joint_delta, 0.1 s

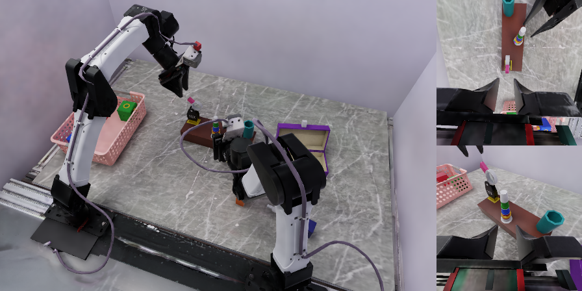R joints 40 109 33 68 1 1, 356 -15 80, 78 61 -14, 62 -79 -1, 44. L joints -11 134 144 -92 38 77, 434 141 184, -1 -63 -78, -100 1 1, 36. Camera -211 -204 799, 59 21 -78, 33 -95 -1

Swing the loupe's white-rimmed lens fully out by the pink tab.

R497503501509491503501 L500506513491501500499
